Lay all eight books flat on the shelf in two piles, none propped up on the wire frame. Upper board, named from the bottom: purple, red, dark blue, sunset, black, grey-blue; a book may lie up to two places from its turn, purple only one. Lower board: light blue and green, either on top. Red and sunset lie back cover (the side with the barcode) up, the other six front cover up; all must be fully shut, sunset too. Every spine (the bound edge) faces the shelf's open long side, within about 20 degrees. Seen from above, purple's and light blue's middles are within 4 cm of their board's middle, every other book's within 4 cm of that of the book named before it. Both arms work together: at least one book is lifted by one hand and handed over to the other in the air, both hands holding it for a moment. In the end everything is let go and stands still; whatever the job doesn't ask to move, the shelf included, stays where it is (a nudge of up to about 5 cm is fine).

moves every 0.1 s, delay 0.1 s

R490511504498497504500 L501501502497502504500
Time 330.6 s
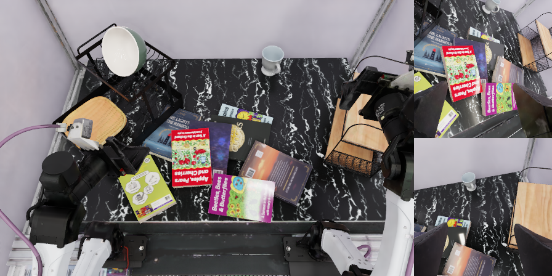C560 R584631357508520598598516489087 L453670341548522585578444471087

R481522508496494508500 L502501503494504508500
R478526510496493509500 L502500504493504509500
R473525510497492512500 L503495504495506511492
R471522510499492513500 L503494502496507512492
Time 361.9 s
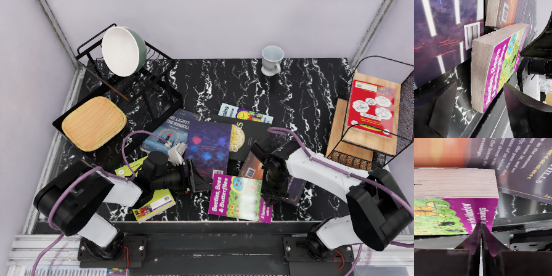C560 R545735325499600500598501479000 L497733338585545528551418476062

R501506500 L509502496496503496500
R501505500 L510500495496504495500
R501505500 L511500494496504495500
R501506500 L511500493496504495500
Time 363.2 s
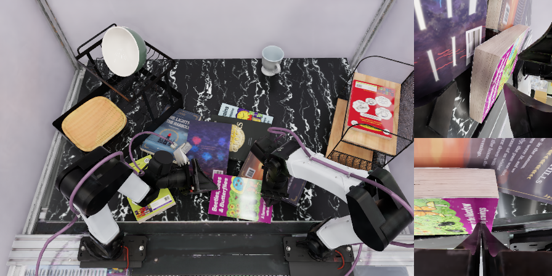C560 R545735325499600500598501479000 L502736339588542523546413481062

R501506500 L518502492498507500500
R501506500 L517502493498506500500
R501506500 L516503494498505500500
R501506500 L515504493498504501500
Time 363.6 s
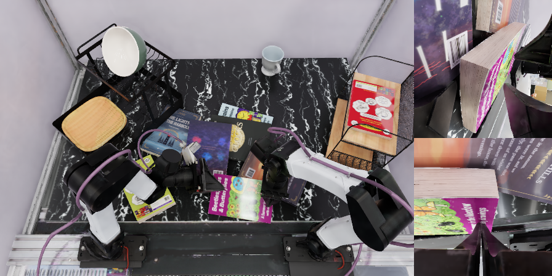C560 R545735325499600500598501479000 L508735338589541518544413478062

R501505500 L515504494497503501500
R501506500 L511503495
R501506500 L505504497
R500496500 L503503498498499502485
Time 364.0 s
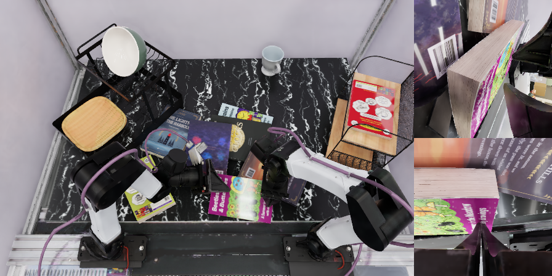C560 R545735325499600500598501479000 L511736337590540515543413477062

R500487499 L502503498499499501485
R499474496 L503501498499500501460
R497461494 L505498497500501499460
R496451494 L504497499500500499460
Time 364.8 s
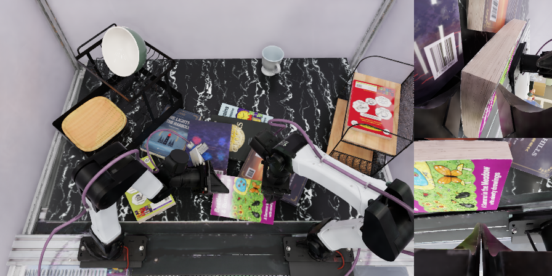C560 R543721323498600502599502483000 L512736337590541514543413478040

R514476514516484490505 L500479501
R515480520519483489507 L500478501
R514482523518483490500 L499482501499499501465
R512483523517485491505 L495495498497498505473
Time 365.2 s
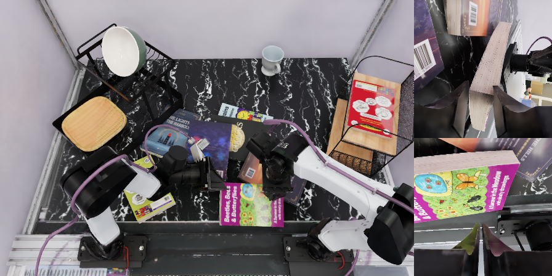C560 R544717324504599511600497495003 L513729337592537514540412475029

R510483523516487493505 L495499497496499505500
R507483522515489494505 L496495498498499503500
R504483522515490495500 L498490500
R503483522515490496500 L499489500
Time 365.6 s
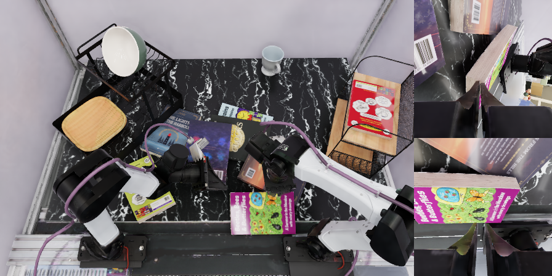C560 R547716327510597521599489507009 L512728337590541514543413479000

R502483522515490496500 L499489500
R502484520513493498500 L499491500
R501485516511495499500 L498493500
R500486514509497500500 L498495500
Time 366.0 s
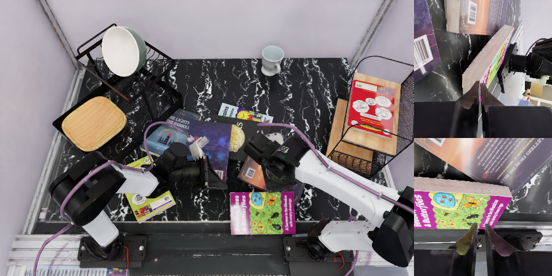C560 R548714330511595529598484514010 L512726337590542514544413479000

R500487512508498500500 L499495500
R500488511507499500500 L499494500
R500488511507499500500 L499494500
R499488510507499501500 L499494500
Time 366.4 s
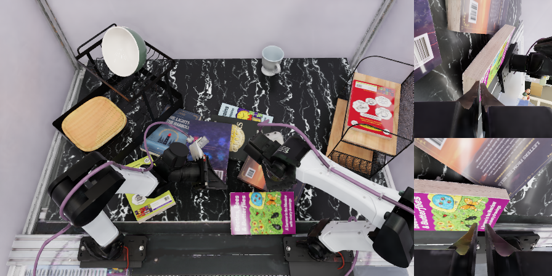C560 R549714331512594531597483515010 L512726337590542514544413479000

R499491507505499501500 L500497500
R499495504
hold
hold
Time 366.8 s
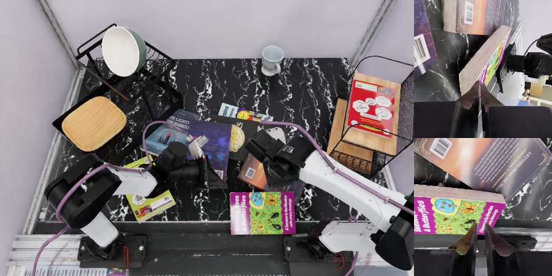C560 R549711333511593536597483515010 L512725337590541515544413479000

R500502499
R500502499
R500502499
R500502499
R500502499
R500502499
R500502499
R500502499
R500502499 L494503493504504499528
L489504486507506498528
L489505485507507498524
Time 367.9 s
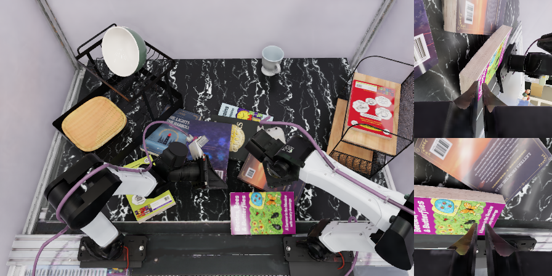C560 R548711333511592537597483515010 L512725337590541515544413479004

L489508481507508498540
L494506483508509496540
L495506482508509495530
L496507482507509496500
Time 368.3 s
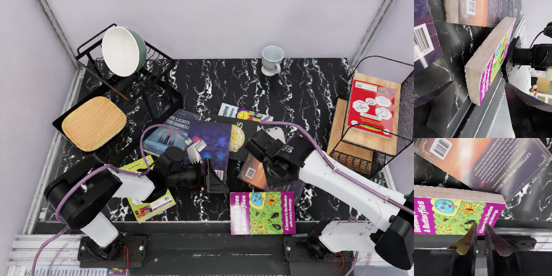C560 R548711333511592537597483515010 L510727334591540514542414471066

L497510483505509497500
L498510485504509498500
L498512486504509498500
L498512485504509499500
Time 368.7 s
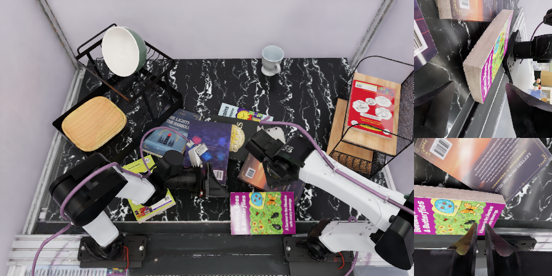C560 R548711333511592537597483515010 L510728331593536511538414464068

L498512485504509499500
L497510486503507499500
L496508488502505499500
L495507489500504500500
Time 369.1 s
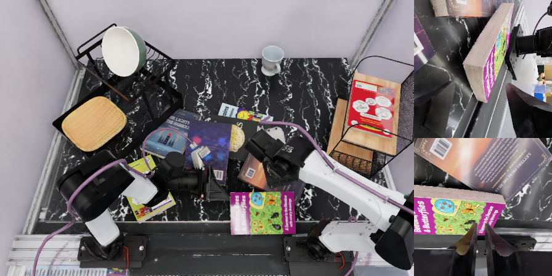C560 R548711333511592537597483515010 L511730330593535508535415460068

L494506490500504500500
L494506491500504500500
L494506491499504501500
L495506492499503501500
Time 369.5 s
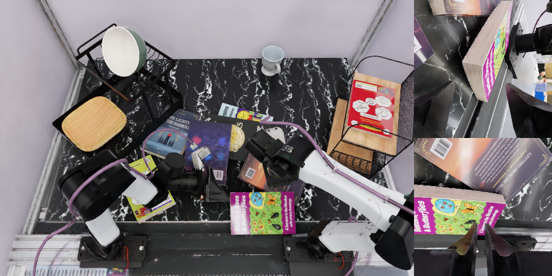C560 R548711333510593536597483516010 L511730329594534506534416458068

L497504495
L498503498
L499502499
hold
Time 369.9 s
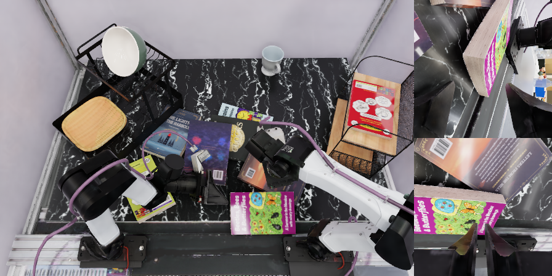C560 R548711333511593536597483516010 L510731327594535504533415458068

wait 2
L502502501500500499500
L504505501
L506507501499501498500
L508505501499501497500
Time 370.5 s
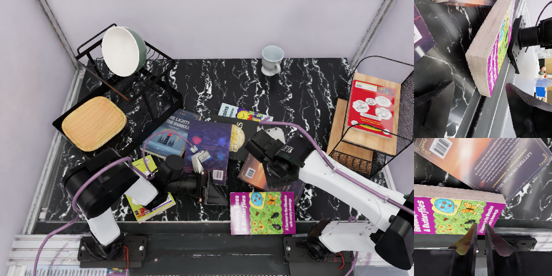C560 R548711333511593536597483516010 L510733327593535504534415459068

L513500500499502496500
L518496501500503496500
L524497501499504498500
L528497501499504499500
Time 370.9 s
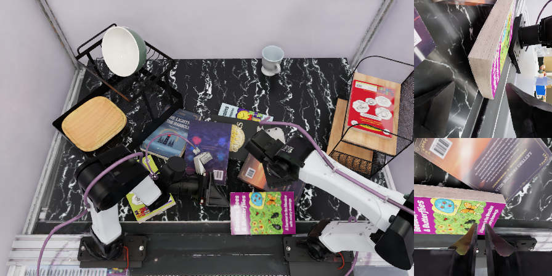C560 R548711333511593536597483516010 L512735327594533502531415458068

R502489500 L530497501499504500500
R505477500 L530497501498503500500
R507466500 L530497502498503500500
R508457501 L530497503498503501500
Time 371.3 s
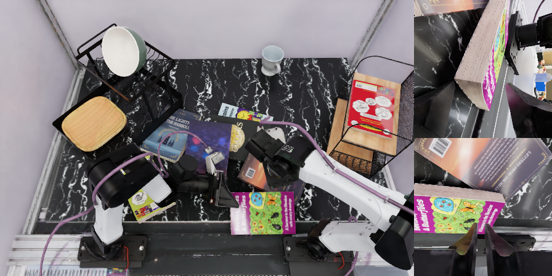C560 R549710333511593536597482516010 L520734326595532495526415455068

R512457505505495500500 L522498503
R517460507508490499500 L514498504
R519466510513485498500 L507498503498498501483
R519468516517481498500 L506498503498498501483
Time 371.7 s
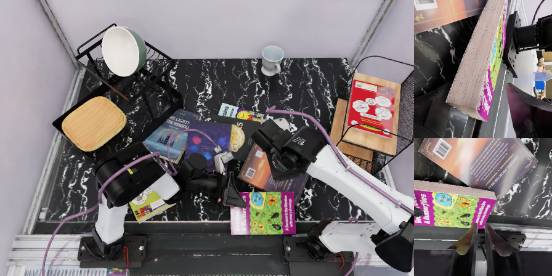C560 R551700334508592539596483520010 L525735326594532492525415455066

R518470521521479498508 L507496504498498500460
R517475526524479496508 L507495504499498499460
R517479528525479494511 L507495503499499499460
R515480529526480493506 L505497503501499500470
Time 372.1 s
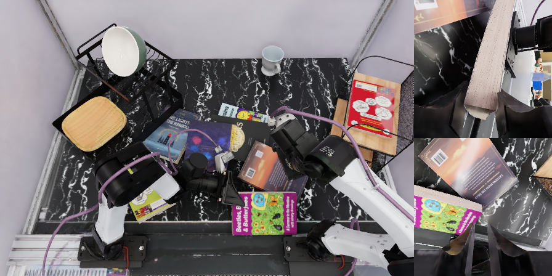C560 R556694337499584554591479535018 L526734326594532491526414457031

R514477532527480495512 L502491504501498500470
R512475533527480496509 L501483505501498500471
R509474532527479497515 L500476505
R502474529526477498509 L499470506
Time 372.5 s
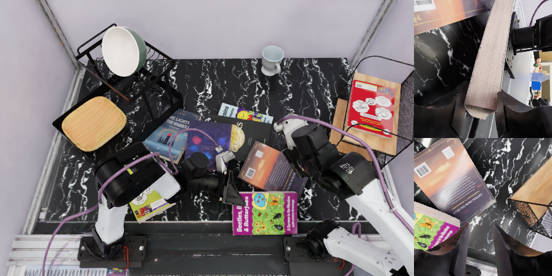C560 R562691344493572569583466544032 L526733326594533491526413458030

R497475524526475497514 L498466507
R494476520527474496508 L497467508502498499473
R491477515527475494512 L497463514499498499475
R490478512527477494507 L497459521497497499477
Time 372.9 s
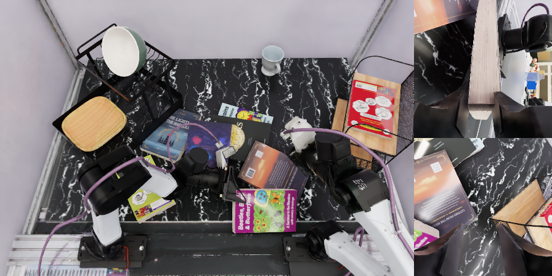C560 R566688348482558580572453551047 L526726326594533491526413458024

R489478511522481495505 L498461523497497498477
R491478510521484496506 L500456531495496495477
R492480509520486495506 L502454536493495494490
R492483506521486495505 L504450539491496493490
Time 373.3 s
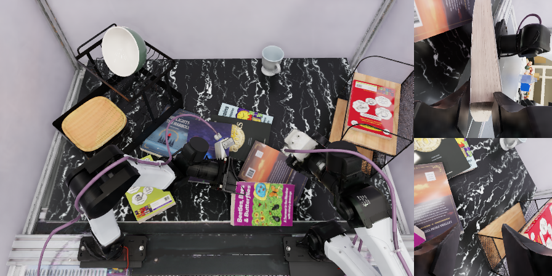C560 R565687349471545585560439552056 L525721331593535492530412464023

R493482505522486496500 L505448542490497492490
R493480505523487497500 L504450540489500491490
R493480505523487497500 L503457535487502492490
R492479504523486497500 L502464534486503495490
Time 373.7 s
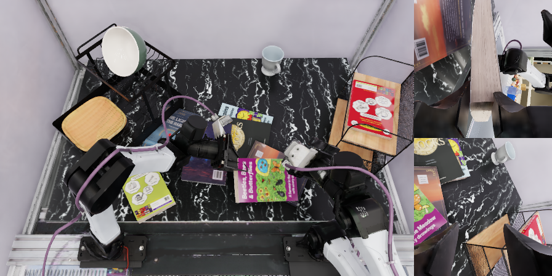C560 R565687350465534587551429548059 L527710346595532497530408474023

R492477503524486498500 L503466534486504496490
R493477503524486498500 L504465534487506496490
R491477500525485498500 L504467536488505496490
R491476498525484497500 L503471536488504497490
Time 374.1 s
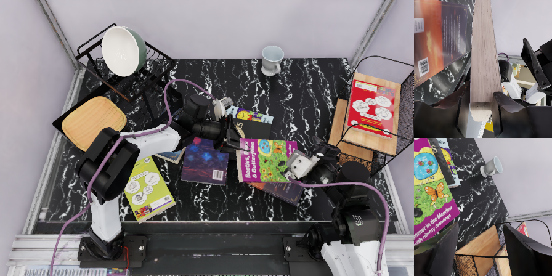C560 R566687351459521589546420540059 L529705359595532495531406485023

R490476496524484496500 L502474535488504498490
R490476494524483495500 L502473535488503498490
R488479493523483493500 L503470535488503498490
R489481492522483492500 L502468533488503497490
